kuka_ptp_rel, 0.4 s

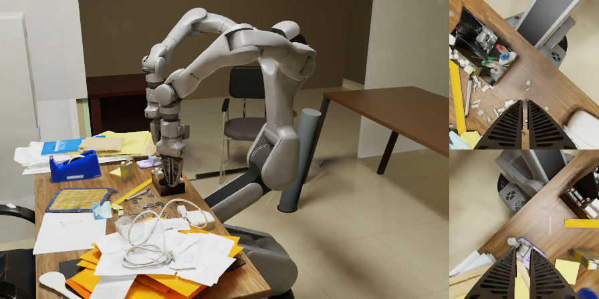R joints 45 -58 -148 -113 8 5 62, 186 -271 117, 0 -1 -100, 67 74 -1, 26. L joints -35 32 138 -107 -25 10 -54, 212 126 90, 0 0 -100, -68 73 0, 10. Base. Camera 559 1747 818, -30 -89 -34, -95 32 0

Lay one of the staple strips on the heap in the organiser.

R: GRIP(27.8)
L: PTP_REL {A1 -1.05, A2 -2.97, A3 -6.43, A4 1.53, A5 9.62, A6 -19.44, A7 -2.03}
L: GRIP(9.0)
